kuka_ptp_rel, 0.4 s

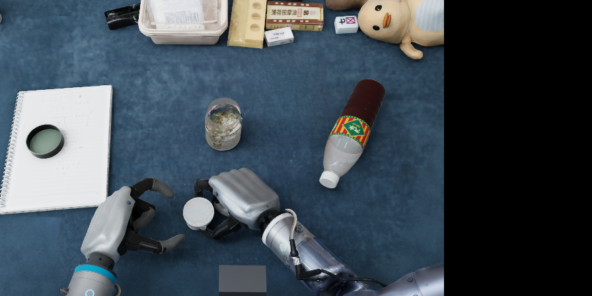R joints 35 -120 2 -83 -67 61 -27, 259 58 11, -17 74 -65, 98 21 -2, 35, tips 14 84 117, 12 115 147, -9 77 98, -18 85 79, -40 99 86. L joints -20 -117 24 -91 64 106 -6, 239 107 62, 29 -86 -42, 95 32 0, 65, tips -18 80 122, -6 136 142, 9 86 83, 29 82 79, 45 94 67. Camera -1 9 716, 49 3 -87, 5 -100 -1

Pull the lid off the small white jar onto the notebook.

R: GRIP(0.0)
L: PTP_REL {A1 -0.40, A2 -5.30, A3 -3.08, A4 6.01, A5 -2.28, A6 -3.10, A7 0.14}
L: GRIP(62.3)
